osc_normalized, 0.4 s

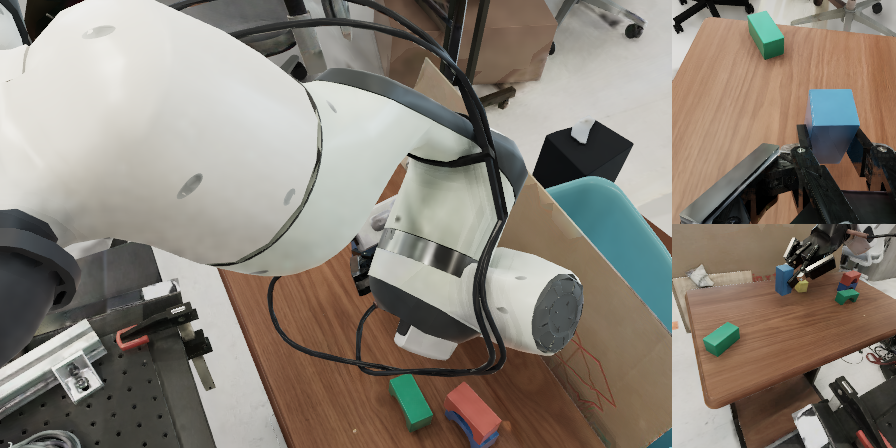R 599 111 75, -13 77 -63, 98 18 1, 29. Camera 373 -326 727, 24 59 -77, 93 -38 0

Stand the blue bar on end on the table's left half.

[0.004, 0.010, -0.044, -0.001, 0.000, -0.005, 1.00]
